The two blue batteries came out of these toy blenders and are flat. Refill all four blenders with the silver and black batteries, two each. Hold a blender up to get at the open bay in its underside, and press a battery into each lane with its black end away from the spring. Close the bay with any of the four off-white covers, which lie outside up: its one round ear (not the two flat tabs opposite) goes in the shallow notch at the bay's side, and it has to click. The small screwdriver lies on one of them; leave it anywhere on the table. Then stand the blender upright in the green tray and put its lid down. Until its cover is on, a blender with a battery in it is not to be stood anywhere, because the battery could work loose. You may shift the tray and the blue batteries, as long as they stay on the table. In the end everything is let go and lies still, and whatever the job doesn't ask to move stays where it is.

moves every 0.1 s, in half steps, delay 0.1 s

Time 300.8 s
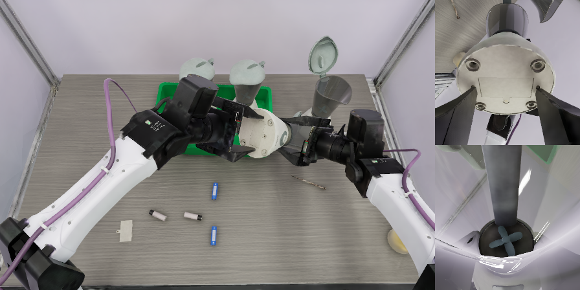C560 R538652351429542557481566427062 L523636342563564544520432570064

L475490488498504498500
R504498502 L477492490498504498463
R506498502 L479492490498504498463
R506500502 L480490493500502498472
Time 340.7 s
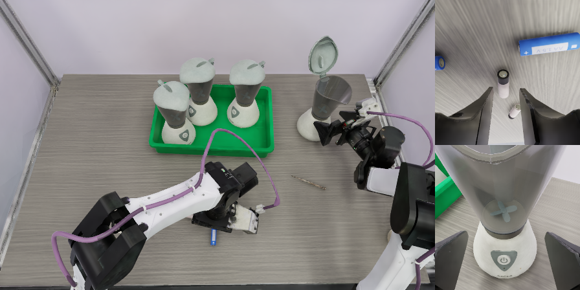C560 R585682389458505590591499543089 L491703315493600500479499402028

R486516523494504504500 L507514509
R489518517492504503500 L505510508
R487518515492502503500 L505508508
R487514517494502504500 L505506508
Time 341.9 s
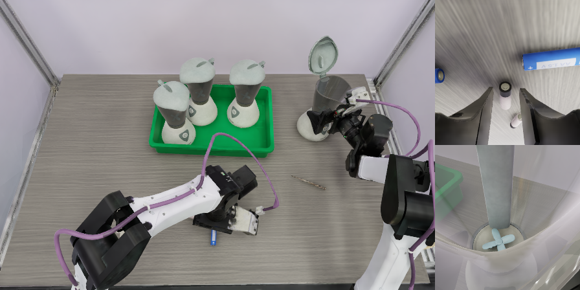C560 R582684397459506591591499541089 L492706315494600501479500402028

R494508500 L504500506
R494508500 L502500506
R496506500 L502500504
hold
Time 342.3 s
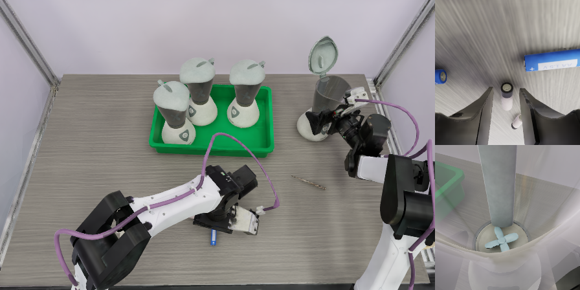C560 R581685397459507591591501541089 L492707316495600502478501402028

hold
hold
hold
R500498500500500500460 L498500500500500502472
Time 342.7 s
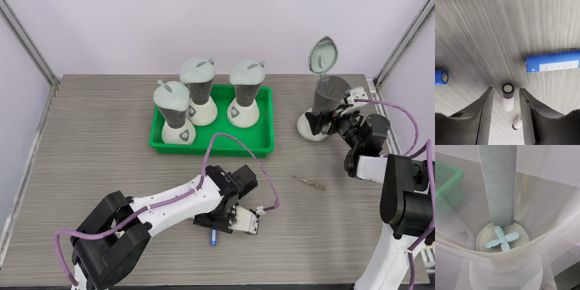C560 R581685397459507591591502541089 L492707316495600502478501402028

R500498500500500500460 L500500500500500502472
R500498500500500500460 L500500500500500500482
R502498500500500500460 L498500500500500500488
R500498500500500500460 L498500502500500500488
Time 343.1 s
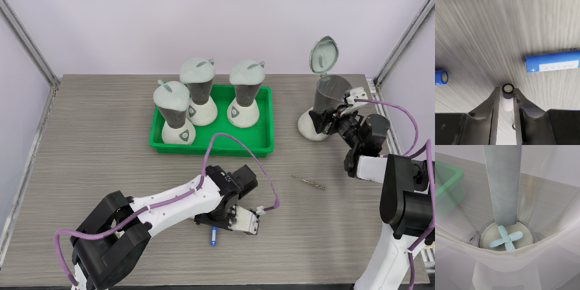C560 R581685397459507591591502541061 L492707316495600502478501402013

R502498500500500500460 L500500500500500500488
R500486500 L500490500
R500474500 L500484500
R500450500 L500464500
R500428498 L500444500
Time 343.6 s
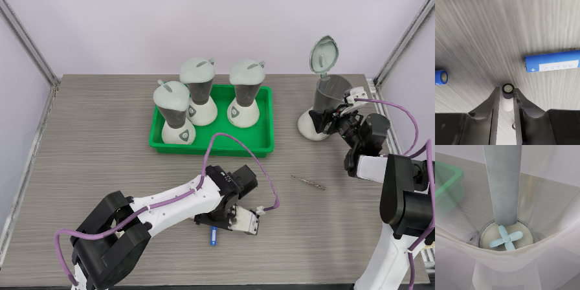C560 R581685397459508591591502541061 L492707315494600501478500402013

R497420486498502504490 L502444502
R494412475498502506490 L506452504
R481406463493506516490 L504462504
R467406452488508523490 L504466504
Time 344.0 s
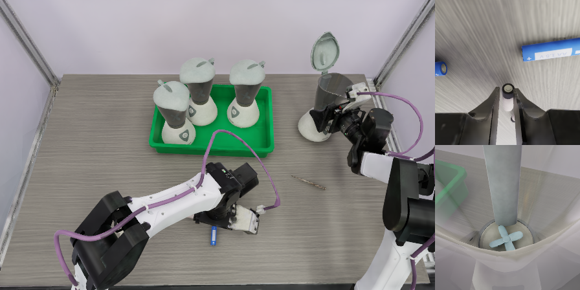C560 R581681395460515590592509539061 L491704315492600500478498402013

R454418441482510529490 L506466506504500496490
R448436436476512532490 L508466507504500494490
R450456434472514534490 L510470507504500494490
R454468435467516536490 L506476506504500494490
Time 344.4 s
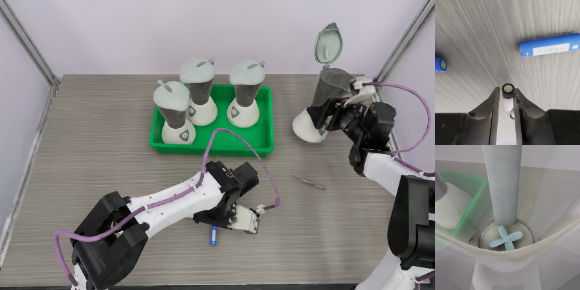C560 R573672388462520590591526533061 L492702315493600501478499402013

R459474433467518536490 L504486504
R460474435467520536490 L502496502
R462474435467520536490
R464474435469522536490 L500504500
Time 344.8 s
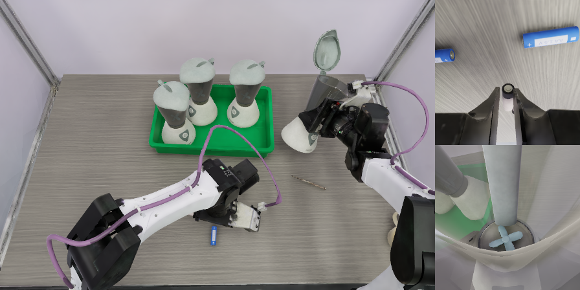C560 R567672379465532588587545518061 L492699316495600502478501402013

R466478437469524536490 L500504500
R468484438470524534490 L500504500
R470486444469524536490
R474488448469526536490
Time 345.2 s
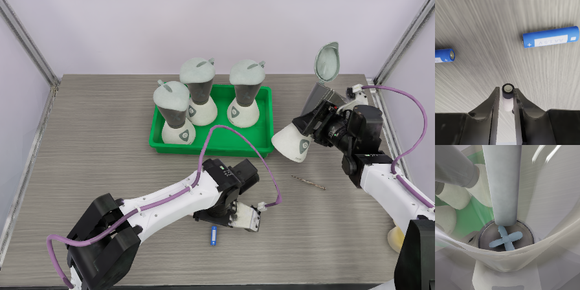C560 R561671371469543585580560500061 L492699316495600502478501402013

R475490452469526536490 L490486497500504500490
R475490456469528536490 L482468495498510500490
R475486462471526536490 L465446484498522498490
R474482468474524534490 L450428472498532496490
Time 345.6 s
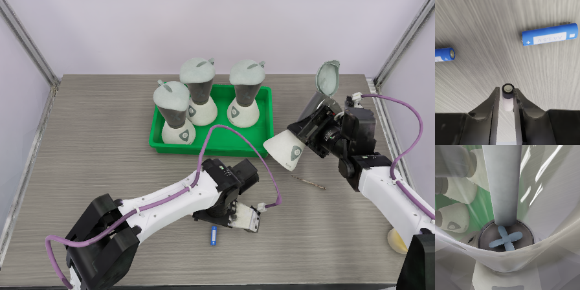C560 R557674365472555579569569477061 L492697315495600502474501403013

R481474479484520529490 L450438472496530496490
R477464482484518529490 L445444462494534498490
R473454484484516529490 L449454454494540498490
R476448492490512523490 L457478457492532501490
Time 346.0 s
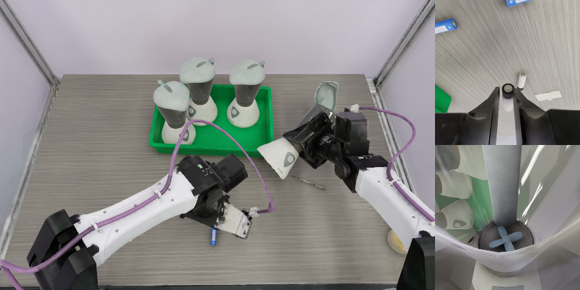C560 R554678360472564571558570459061 L486684312502600505459505409013

R469446486488510525490 L467464452496536498490
R466452476482508527490 L482456449498540494490
R470456476486504523490 L485472455496532498490
R464454463482500525490 L496464446498536496490
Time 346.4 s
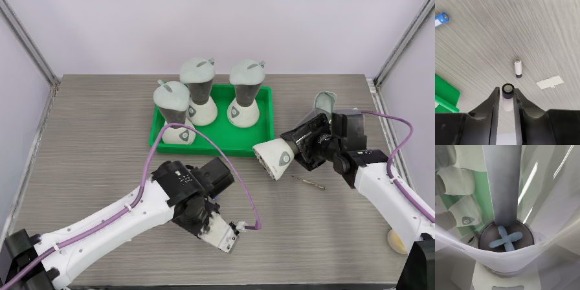C560 R551676357471570565549569447061 L482676307507600507445510417013

R461454453480496525490 L506460444498536494490
R463452455484496523490 L508470450498532496490
R458446445482492525490 L514458449501532492490
R458442437480490525490 L520448449505532490490
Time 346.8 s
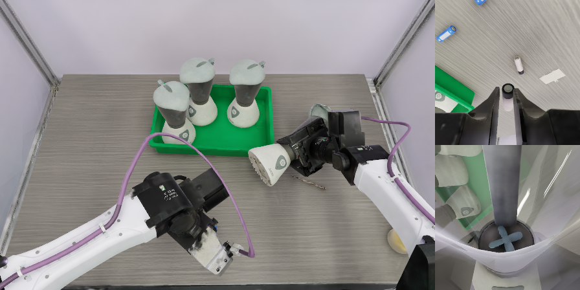C560 R548676351467576555544564437061 L484669301512599507434513427013

R462442441482490523490 L523450456505528490490
R461440433482488523490 L533440456507528488490
R461442423478488525490 L535438458507528486490
R463446425480488523490 L535444462507526488490
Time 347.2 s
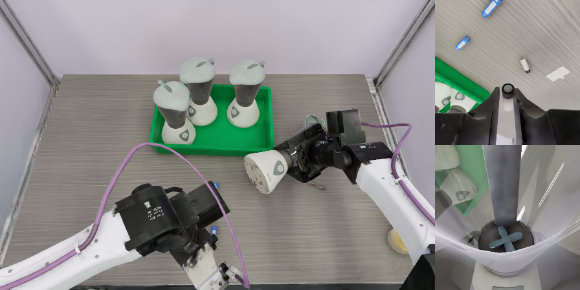C560 R544673343461580545541559431061 L488660294519598509424520438013

R464442419478486525490 L539442463507526488490
R464440417476486524490 L541438463509526489490
R466442419478486525490 L542442467509524489490
R466440413476486524490 L544444467509524489490
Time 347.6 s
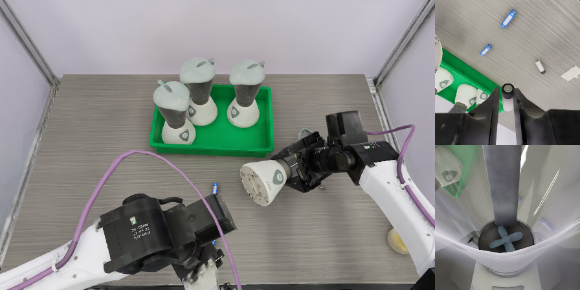C560 R541669334455583533541552425061 L494649288529595510419530450013

R466438407474486526490 L546446469511524489490
R470440412474486524490 L546452475511522491490
R470436408472486526490 L550452473511524489490
R471434402470486528490 L550452473513524489490
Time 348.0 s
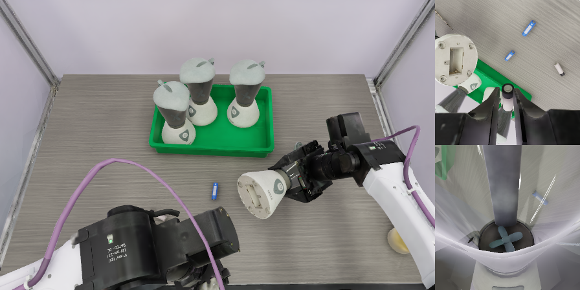C560 R539665324449583521541545420061 L500638283539592510416540462013

R472438410472488526490 L546458477513522489490
R474436408470488528490 L546456477513524487490
R474434414472490528490 L543462481513522489490
R476436418472490528490 L545464483511522489490
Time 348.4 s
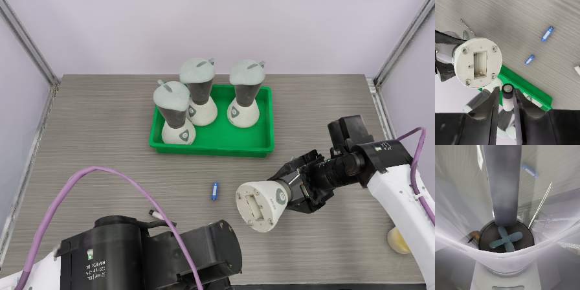C560 R537660315443582508541537417061 L505630278547588510416548475013

R479442430476492524490 L541476487509516491490
R480444436478494525490 L542490495509514493490
R482446443480494525490 L544500501506512494490
R482448447482494525490 L548502503507510492490
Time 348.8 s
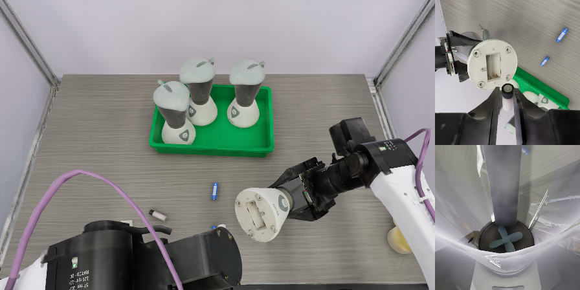C560 R536657308440580500541530414061 L507626276551586509416552484013

R481448451484496523490 L552500504507510490490
R483448455486496523490 L554498504505508490490
R483450457486496523490 L552500502505508490490
R483450457486496523490 L552502502503508490490
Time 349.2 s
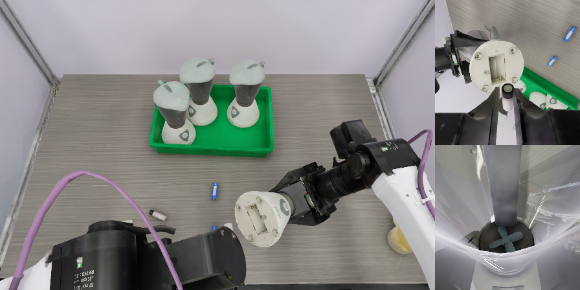C560 R535655305438578495541527413061 L510626277553585509416553488013

R485450457486496523490 L552500502503510488490
R485454463488496521490 L546500499503508490490
R486456467493496520490 L542504501501506492490
R488460471495496518490 L536506501
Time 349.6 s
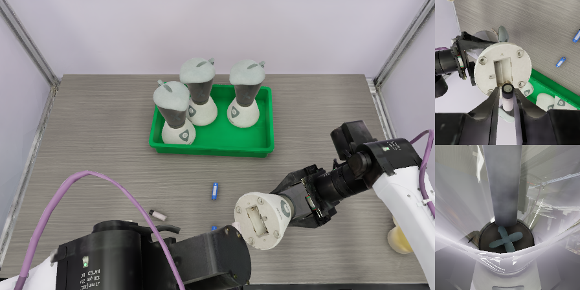C560 R535653303436576492540525412061 L513625277555583509418556492013

R488462473495496518490 L534508500
R488464475495498518490 L532510500
R488464475497498518490 L532510502
R487466479497498516490 L528510502
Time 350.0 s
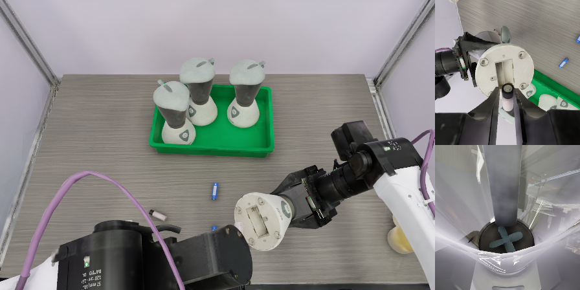C560 R534652302435575492540525412061 L514625277557582508418557492013

R489474483497498514490 L520510501
R493484491497498510490 L508508501
R494494498498498506490 L500504500
hold
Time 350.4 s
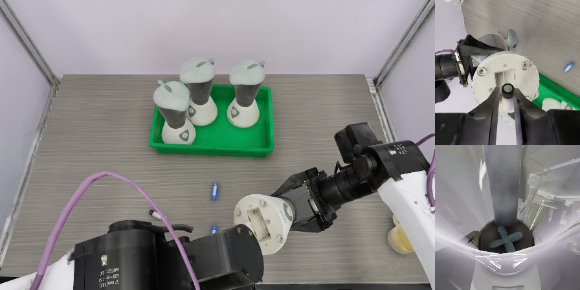C560 R533648300431571491539526412061 L517626277558581508419558492013

R500504502 L496500500
R500504504
R500506504 L496500500
R500506504
R500504504
R500504502
R500504502
R500504502
R502504502
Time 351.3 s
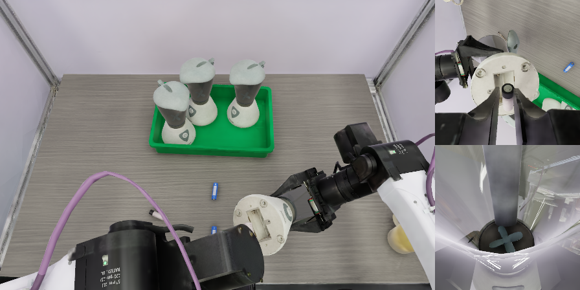C560 R533648300430571490539526412061 L517626277558581508419558492013

hold
hold
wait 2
L496510500504500498490
L494522500506502496490
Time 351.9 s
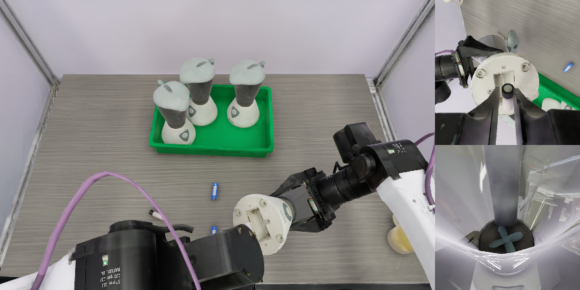C560 R533648300430571490539526412061 L517627277557582508418557492013

L500520504506502494490
L511500509507502488490
L525484514507500486490
L527490516507500488490
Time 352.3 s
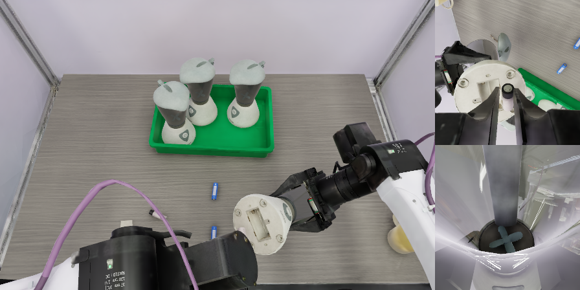C560 R533648300430571490539526412061 L516631277556583507418556494013

L525496516505500490490
L525502516504500494490
L525504516504498494490
L527504518502498494490
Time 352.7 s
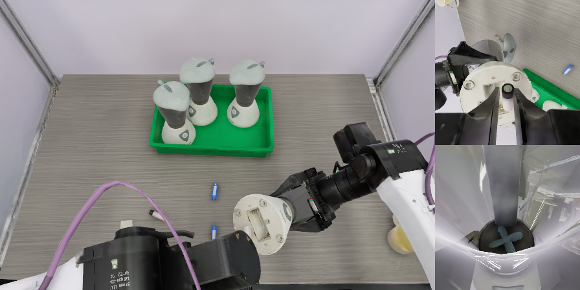C560 R533648300430571490539526412061 L517631277557582508418558495013

L527508518
L525510520
L519516515
L513522513500498500490
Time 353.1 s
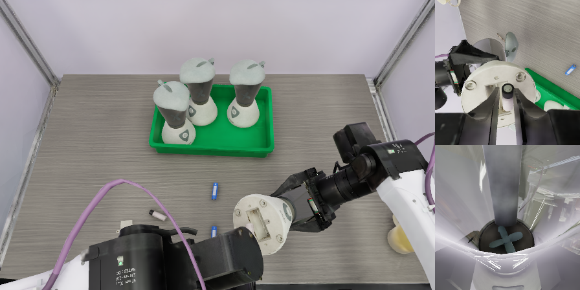C560 R533648300430571490540526412061 L519633279558581509419558495013

L511524511
R496496498 L507522511498498500490
R494494498 L509522513
R494492498498500506490 L507522515
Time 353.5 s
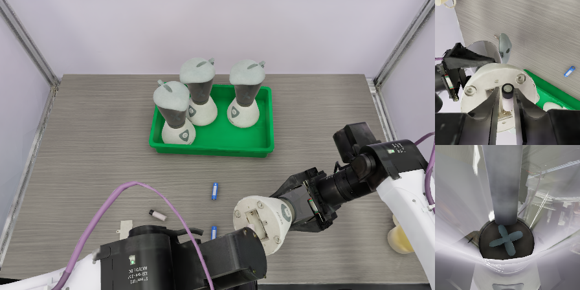C560 R534650301433574491540526412061 L519636280557582509418557495013

R494490496497500508490 L509522515
R494490494495500508490 L509526517
R492488493497500508490 L506522523498498500490
R493488491495498508490 L506522526
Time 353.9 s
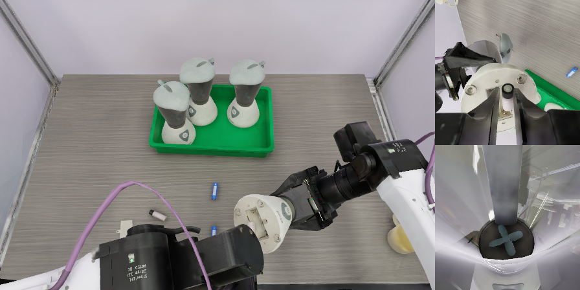C560 R534650302433574492540527412061 L520636281559580509420559495013

R493488489495498508490 L501514540502496502490
R493490489496498506490 L494508550506492504490
R496496494 L488502555511488509490
L484500555513486511490
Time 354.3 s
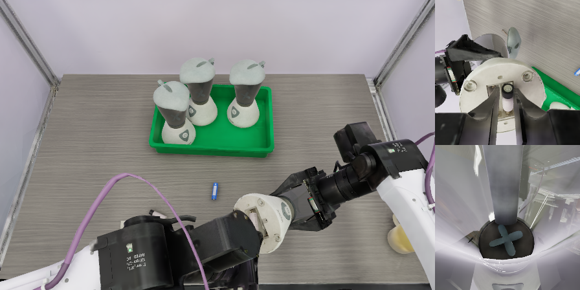C560 R533648301430571490539526411061 L520635285562578510422562497013

L486498555513484511490
L488494557519478509490
L488488563526474508490
L492490564530468506490
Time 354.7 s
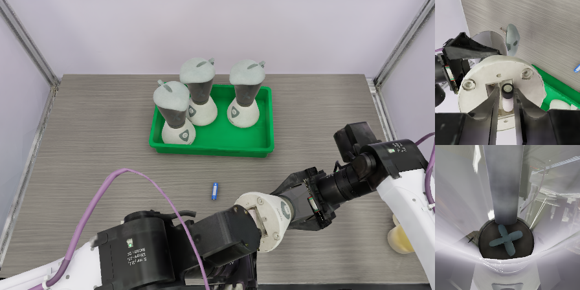C560 R533648301430571490538525411061 L520635286560579512420560497013

R500502496 L496490562534464504490
R500502496 L498494560534462502490
R502502496 L500498560532460500490
R502504496 L500500560528464498490
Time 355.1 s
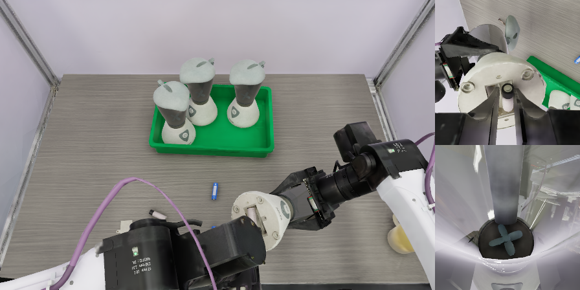C560 R533648301429570490538526411061 L520635286558579520419559498013

R502504496 L500502558526466498490
R502504496 L502506556524468498490
R502502494 L502506552522470498490
R503502492 L500502550520472497490
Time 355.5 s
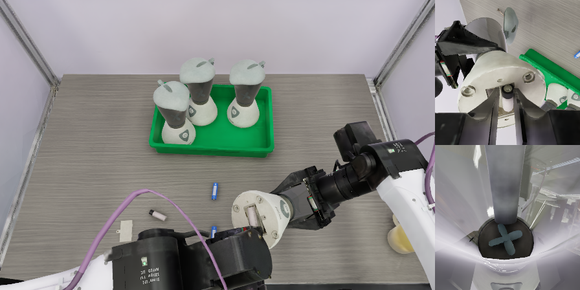C560 R533648302430571491538527412061 L521637287556578527420559496013

R501500492 L500498550518476497490
R499498492 L498496550518476497490
R499498492 L498496550516476497490
R499498490 L498494550516478497490
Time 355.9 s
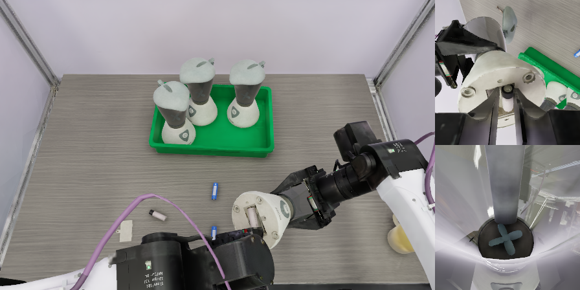C560 R533649302431572492539528412061 L521637287556578529420559496013

R499496490 L498494550516478497490
R499496490 L499494548516478497490
R499496490 L498494550516478497490
R499496490 L504494530512480497490
R499496490 L509496513506482496490
R499496490 L514498501504484496490
R500496494 L517498493500486496490
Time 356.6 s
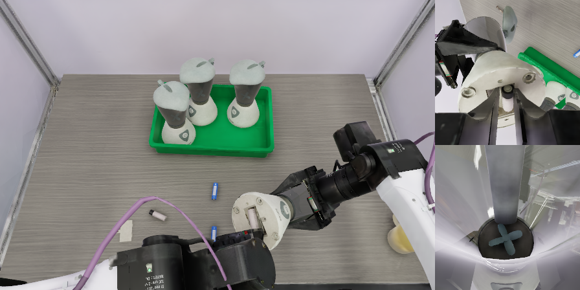C560 R533649301431572490540527413061 L521637286556578529420560495013

L514498499502488498514
R500496502 L514498505502490498508
R500496506 L511500513502490498507
R499496508 L509500511502492498500
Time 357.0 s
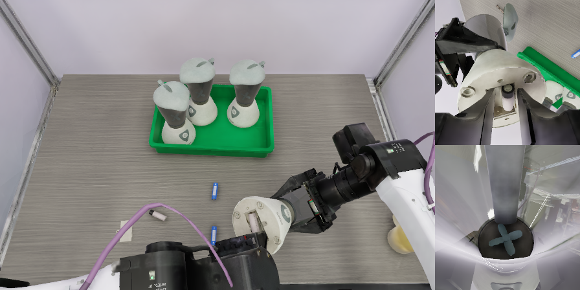C560 R533649299431572488541526413061 L522637285555577531420560493022

R499496508 L511500511502492498500
R497496508 L511500511502492498500
R497498508 L511500509502494498500
R500498506 L506492498498498498508
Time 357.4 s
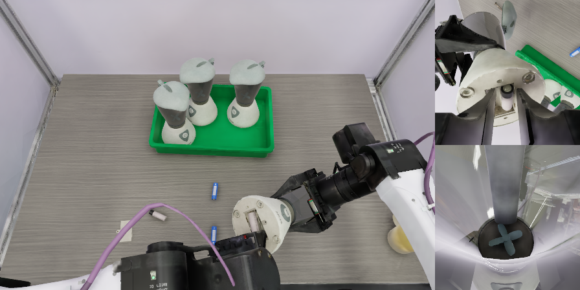C560 R533649300431572489540525412061 L521637286554578533420560491021

R500498504 L503482488496502498508
L495474480494502498511
L486468473494504500506
R504506504 L474464472494504500500
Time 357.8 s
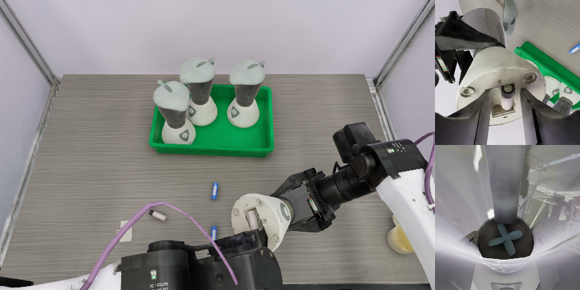C560 R533647300429570489539526412061 L521635286554577533420560490033

R506510504 L465464478496504500500
R506510504504500494490 L462468493496502498500
R506510504504500494490 L462466505498502494500
R506510502502500494490 L468466506501504488492
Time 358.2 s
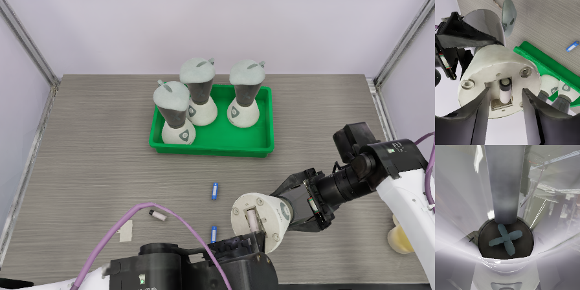C560 R532647300429569489539526412061 L518633284553579532419558491033

R506510502 L476468502501504484492
R506510502 L486482501503506482476
R506510502 L498494502503506482481
R504508502 L512502507503508480487
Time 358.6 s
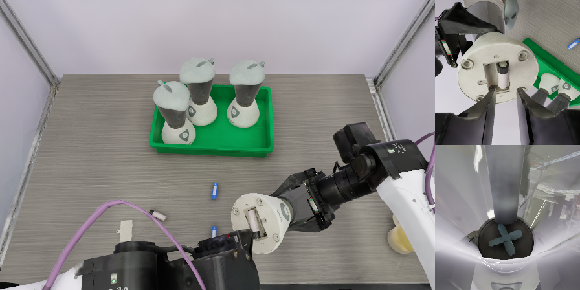C560 R533647300430570489539525412061 L515631284557575532422562492007

R504506502 L517498511503506480500
R502504502 L517490509503506480500
L518486507503506482500
L516486505503506486500
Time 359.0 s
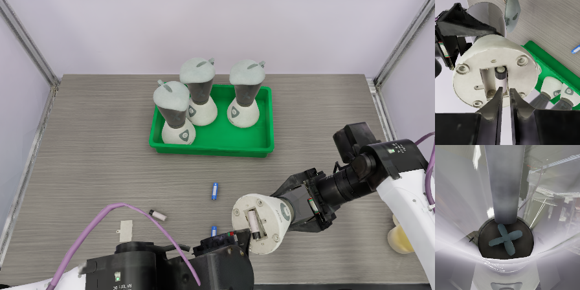C560 R533648300431571489540525412061 L517633286561572532425566493006

L514490507503506488500
L514492507503504490500
L514498507501504492500
L510496505501504492500
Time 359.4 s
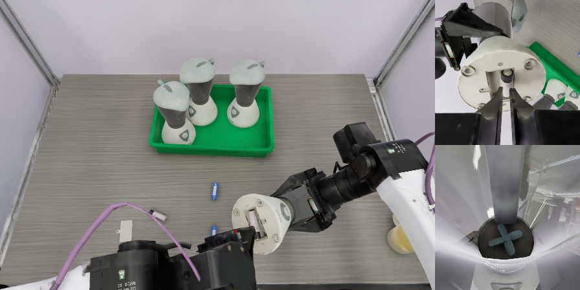C560 R533648300431571489540525412061 L519633287563570533427568493006

L508496505500504494500
L504498502500504496500
L504498500500504496500
L504498500
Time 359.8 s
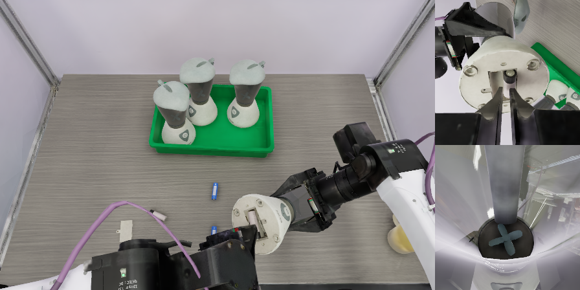C560 R533648300431571489540526412061 L519633287564570533428569493006

L504498500
L502496500
L500494498
L498492498
